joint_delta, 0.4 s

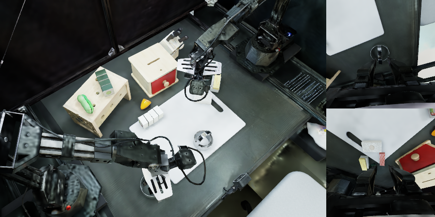R joints -4 9 18 -8 70 -43, 54 -131 96, 12 -14 -98, 73 68 -1, 34. L joints -32 -6 38 1 56 -14, -145 236 85, -1 -1 -100, -95 32 1, 32. Camera -305 331 833, 39 -33 -86, -63 -77 0

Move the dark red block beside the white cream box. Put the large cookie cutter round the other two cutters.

R467477537486481446501 L506504507501499505499
